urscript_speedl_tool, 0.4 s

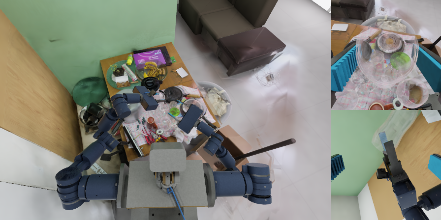R 68 899 528, -78 -1 63, -51 59 -62, 92. L -18 903 602, 69 58 43, 54 -3 -84, 56. Camera 1288, 1 87 49, 100 -2 0

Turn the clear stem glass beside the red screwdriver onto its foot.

speedl(in_tool([0.010, 0.015, 0.004, -0.01, 0.00, -0.43]), a=5) # right
rq_move(0) # right
speedl(in_tool([-0.044, -0.001, 0.032, 0.00, 0.00, -0.01]), a=5) # left
rq_move(213) # left
